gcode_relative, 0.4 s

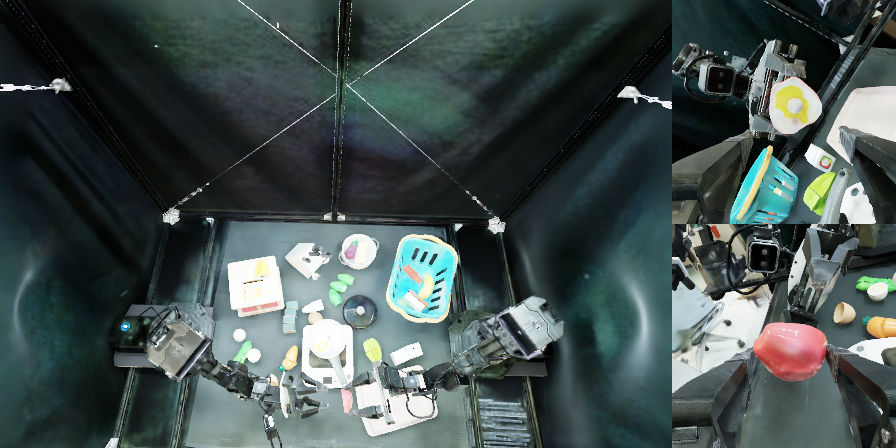R -172 -48 166, -21 96 -18, 95 16 -26, 54. L -167 16 154, -12 -98 14, -49 -6 -87, 68. Camera -204 12 1250, 45 -1 -89, 2 -100 2

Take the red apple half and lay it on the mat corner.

T1 G91 G1 X0.8 Y1.9 Z0.0 A0.6 B-0.2 C-0.3 S39.8
T2 G91 G1 X-0.3 Y-0.2 Z-0.5 A-0.2 B-0.4 C0.2 S67.7
